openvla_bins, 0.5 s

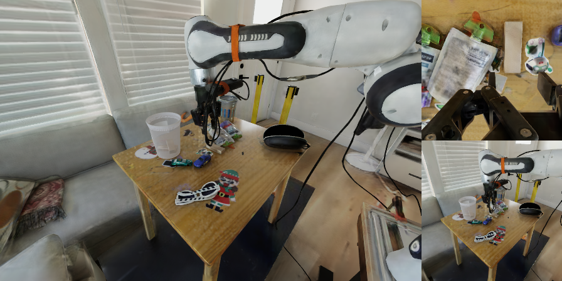R -5 -42 639, 10 89 45, -65 40 -65, 53. Camera 376, 1 -85 -52

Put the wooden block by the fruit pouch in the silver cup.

128 160 144 128 128 128 125
